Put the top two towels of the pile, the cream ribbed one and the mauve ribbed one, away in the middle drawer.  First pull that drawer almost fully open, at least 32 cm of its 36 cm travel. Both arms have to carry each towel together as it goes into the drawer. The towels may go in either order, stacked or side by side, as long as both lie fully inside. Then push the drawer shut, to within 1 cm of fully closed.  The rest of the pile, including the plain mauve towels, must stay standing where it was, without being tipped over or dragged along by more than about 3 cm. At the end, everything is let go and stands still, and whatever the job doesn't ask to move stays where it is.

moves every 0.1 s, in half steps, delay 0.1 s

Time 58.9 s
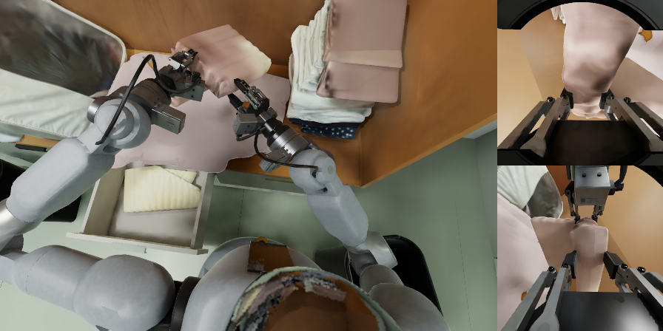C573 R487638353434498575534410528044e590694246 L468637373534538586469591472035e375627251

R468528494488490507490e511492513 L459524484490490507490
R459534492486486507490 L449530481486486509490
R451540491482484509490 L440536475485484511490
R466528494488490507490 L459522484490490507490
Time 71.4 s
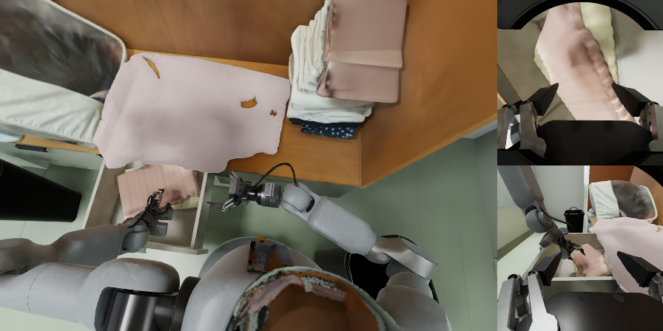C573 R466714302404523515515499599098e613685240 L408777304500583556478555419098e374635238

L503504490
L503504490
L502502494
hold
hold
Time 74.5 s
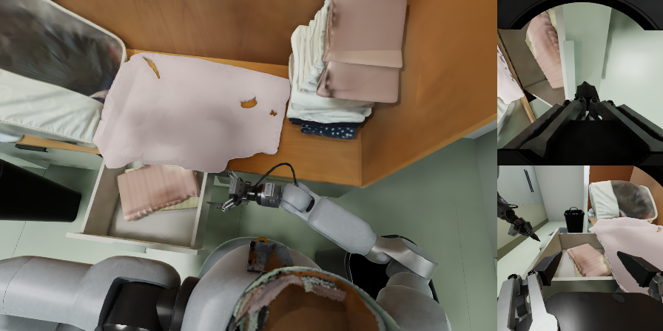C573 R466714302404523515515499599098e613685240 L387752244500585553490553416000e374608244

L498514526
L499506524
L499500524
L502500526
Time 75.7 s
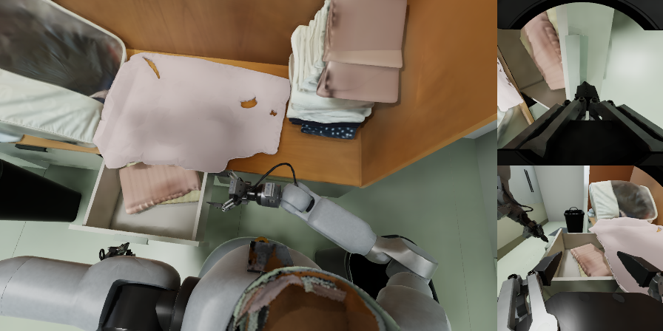C573 R466714302404523515515499599098e613685240 L387755259499586552490551415000e374606244

L512494595516502499500e500508506
L508496568512500499500
L508496564512500499500
L506500568510500501500
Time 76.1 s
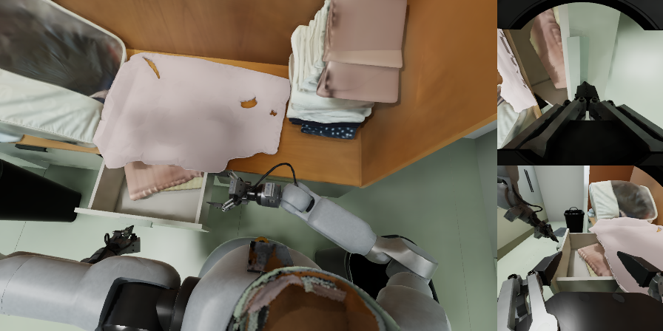C573 R466714302404523515515499599098e613685240 L390754274500581559490559420000e374607244

L505498582512500501500
L504494568512500499500
L507492578514502499500
L507494582514502501500
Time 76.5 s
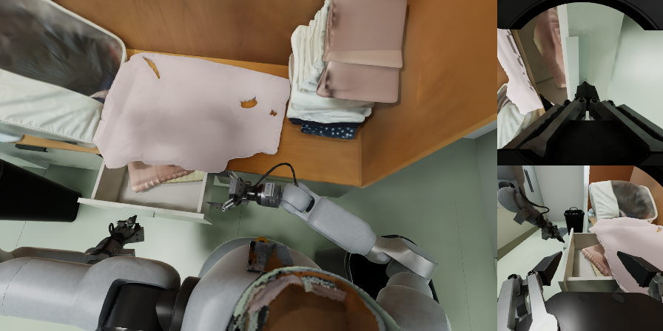C573 R466714302404523515515499599098e613685240 L391755284500578563491562422000e373609243

L509494588516502501500
L508492568512502499500
L506492570512502499500
L506496574512500501500
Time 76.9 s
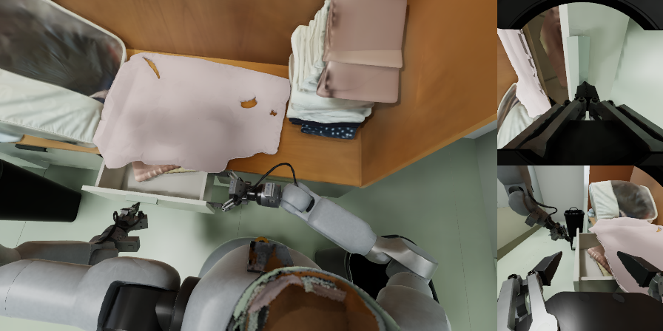C573 R466714302404523515515499599098e613685240 L392755297500573568491568427000e373612241

L509496584514500501500
L508490570512502501500
L506488574514502501500
L506492576514502501500
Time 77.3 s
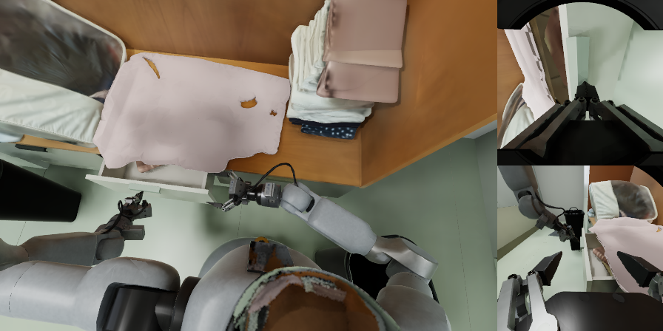C573 R466714302404523515515499599098e613685240 L394755309500569573491572431000e373618240

L507494584514500499500
L502490566510500499500
L504488568512502501500
L504494562510502501500
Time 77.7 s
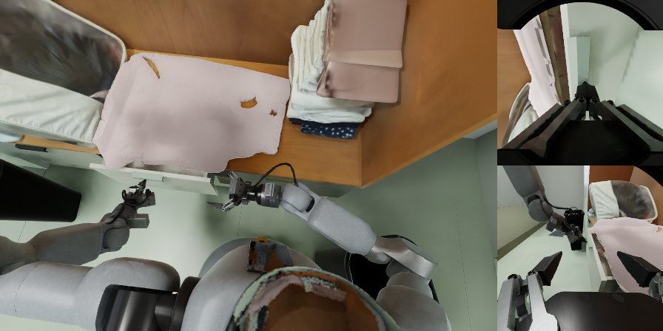C573 R466714302404523515515499599098e613685240 L395754321500564577491577436000e373624238

L503496558510500501500
L501490554510500501500
L501490548508500502500
L500490536506500502500
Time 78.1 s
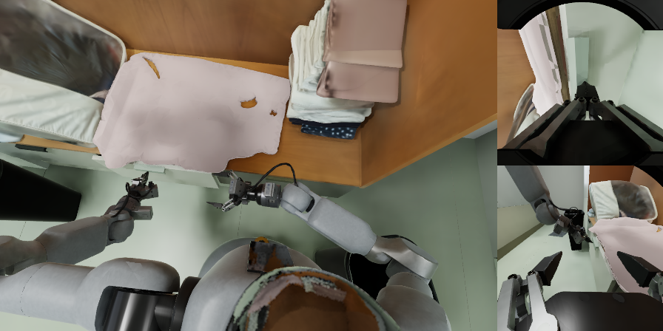C573 R466714302404523515515499599098e613685240 L396755329500560580491579440000e373629238

L500490532
L500492528e501514490
L500492528e501512490
L499492524
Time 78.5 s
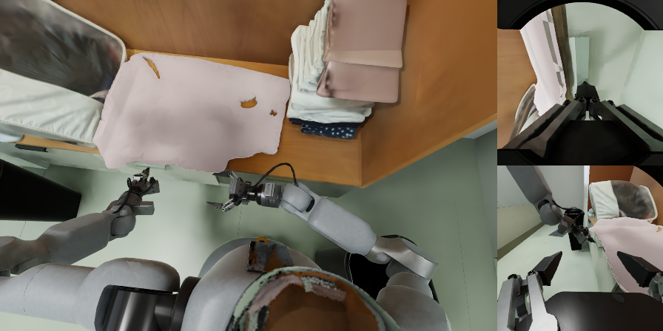C573 R466714302404523515515499599098e613685240 L397755333499560580491580441000e373631237

L499492522
L499494524
L499492524
L499492520
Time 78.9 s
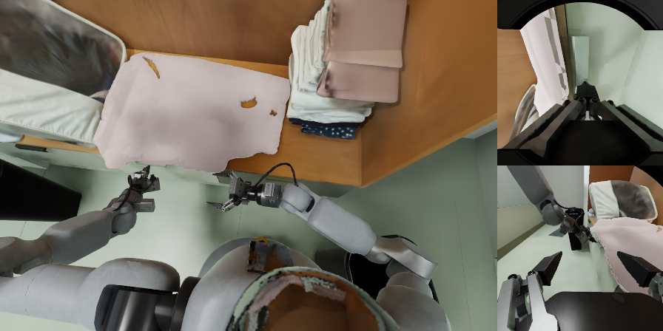C573 R466714302404523515515499599098e613685240 L397755336499560580491580441000e374633237

L499490514
L499490514
L501490514
L501490514
L501490514
L501490514
L501490514
L502472496
L503456480
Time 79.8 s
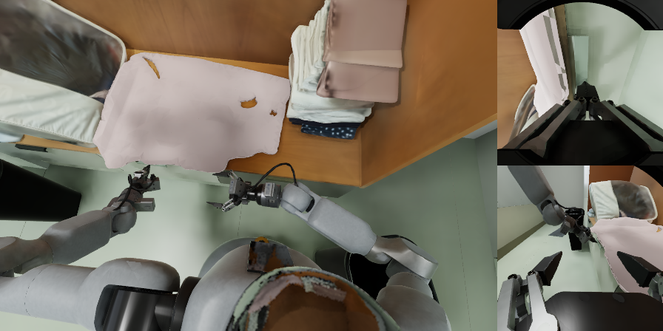C573 R466714302404523515515499599098e613685240 L397754336499559580491580441000e374631237

L507444455502502500533
L514446433498502498533
L516446425496500498540
L518446427498500500540
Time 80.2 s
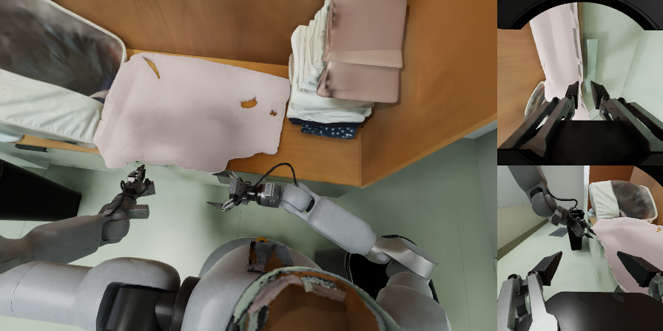C573 R466714302404523515515499599098e613685240 L397742328499557582490582443030e373618240

L516454435498500500540
L513464443496500498540
L508480467498500498534
L505498486498500498522
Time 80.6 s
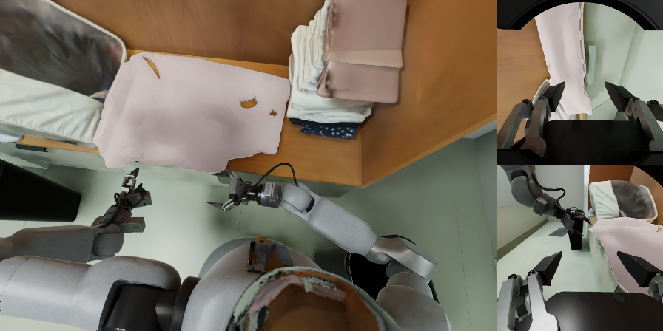C573 R466714302404523515515499599098e613685240 L399732318499557582490582443082e374605244

L502504494498500500510
L500504494
L500504494
L500504496
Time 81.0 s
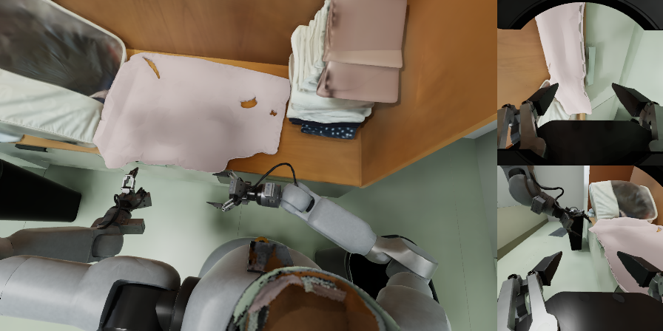C573 R466714302404523515515499599098e613685240 L399732317500557582490581443098e374604244

L498504496
hold
hold
hold
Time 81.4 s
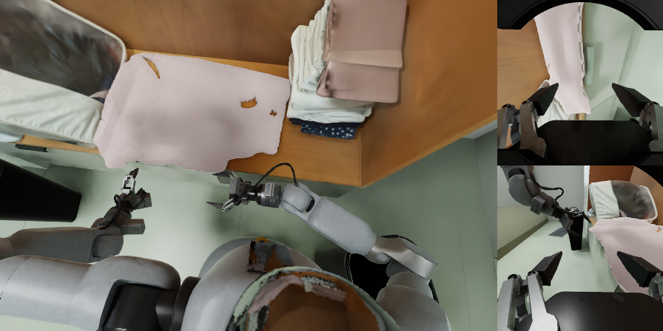C573 R466714302404523515515499599098e613685240 L399732316500558581490581442098e374604244

hold
hold
hold
hold
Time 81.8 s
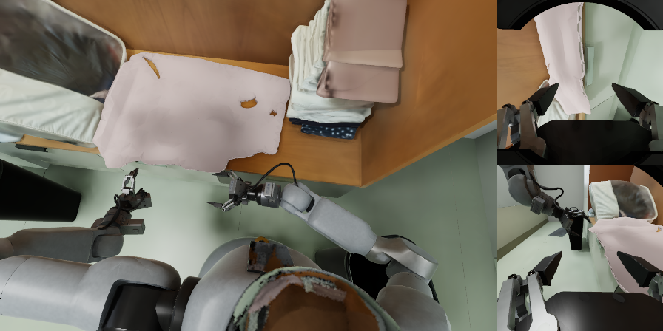C573 R466714302404523515515499599098e613685240 L399732316500558581490581442098e374604244

hold
hold
hold
hold
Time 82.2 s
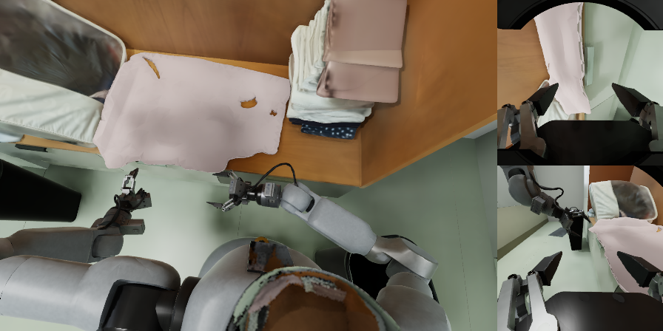C573 R466714302404523515515499599098e613685240 L399732316500558581490581442098e374604244

hold
hold
hold
hold
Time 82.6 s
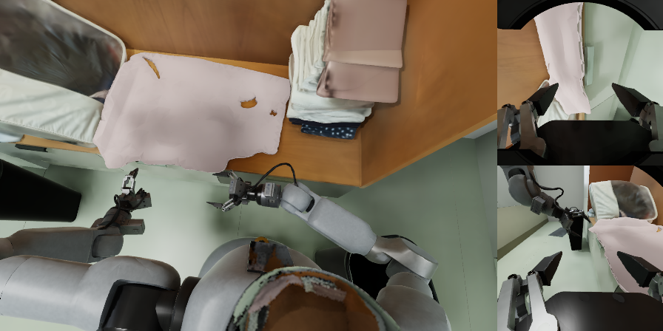C573 R466714302404523515515499599098e613685240 L399732316500558581490581442098e374604244

done
